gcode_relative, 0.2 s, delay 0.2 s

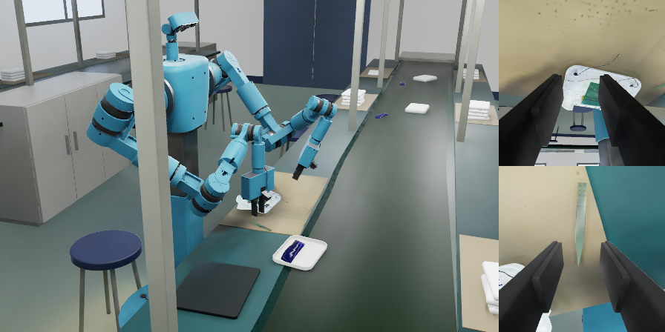R 336 -26 65, 1 0 -100, -34 -94 0, 32. L 411 228 126, -41 -8 -91, 17 -99 0, 30. Camera 901 -1678 879, -32 88 -34, 94 34 0

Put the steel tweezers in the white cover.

T1 G91 G1 X4.8 Y-0.1 Z-18.4 A0.3 B-0.1 C-1.5 S30.2
T2 G91 G1 X0.0 Y0.0 Z0.0 A0.0 B0.0 C0.0 S29.3
